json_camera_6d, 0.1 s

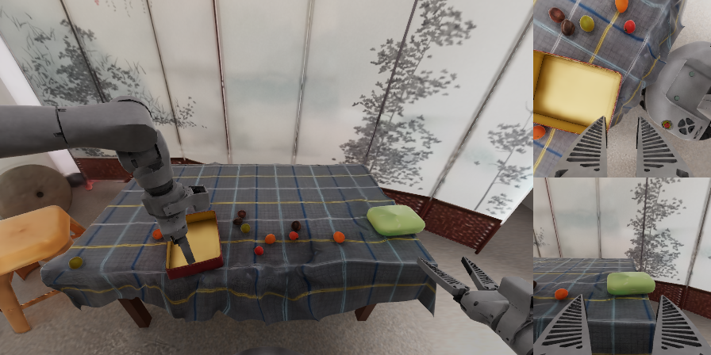R 504 240 615, -2 -34 94, 100 0 2, 119. L -226 215 620, 3 80 59, 52 50 -70, 53. Base. Camera 675, 2 -82 -57
{"right": {"position": [0.504, 0.240, 0.615], "rotation": [0.007, -0.939, -0.344, 1.000, 0.000, 0.019], "gripper": 0.119}, "left": {"position": [-0.226, 0.215, 0.620], "rotation": [0.856, -0.329, 0.398, 0.515, 0.496, -0.699], "gripper": 0.053}, "base": [0.000, 0.000, 0.000]}

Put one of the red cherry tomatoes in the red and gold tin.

{"right": {"position": [0.504, 0.240, 0.615], "rotation": [0.007, -0.939, -0.343, 1.000, 0.000, 0.019], "gripper": 0.119}, "left": {"position": [-0.227, 0.215, 0.620], "rotation": [0.856, -0.328, 0.400, 0.516, 0.495, -0.699], "gripper": 0.053}, "base": [0.009, -0.003, 0.000]}
